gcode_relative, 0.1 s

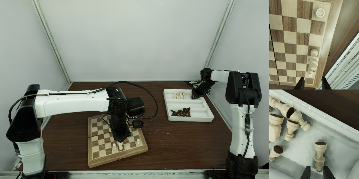R 503 -425 25, 26 14 -95, 43 -90 -2, 21. L 135 72 119, -1 2 -100, -92 -39 0, 26. Camera -177 6 656, 78 0 -63, -1 -100 -1

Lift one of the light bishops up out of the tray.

T1 G91 G1 X4.6 Y1.7 Z6.6 A-0.5 B1.0 C-0.2 S21.7
T2 G91 G1 X0.0 Y0.0 Z0.0 A0.0 B0.0 C0.0 S25.8
